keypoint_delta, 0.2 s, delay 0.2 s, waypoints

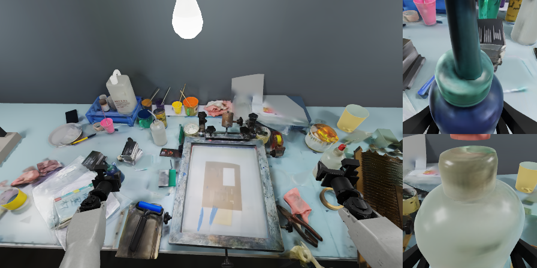R 496 669 429, 16 23 96, 99 0 -16, 76. L -418 802 478, -2 39 92, 100 -1 3, 51. Base. Camera 898, -1 74 67, 100 2 0

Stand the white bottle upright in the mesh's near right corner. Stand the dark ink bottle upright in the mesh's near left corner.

R492492497540501494461502507 L502484500458497500540496502 B500500500
